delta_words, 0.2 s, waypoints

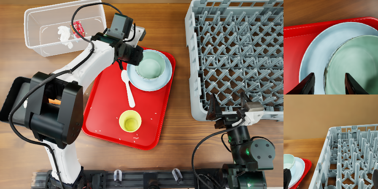R 263 596 186, -10 5 99, 99 11 9, 94. L -18 705 385, 38 87 32, 88 -22 -43, 35. Camera 789, 0 95 31, 100 0 0

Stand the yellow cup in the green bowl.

R right 0 tipaway 0 open 1 L left 4 up 46 near 28 tipaway 4 cw 1 open 15
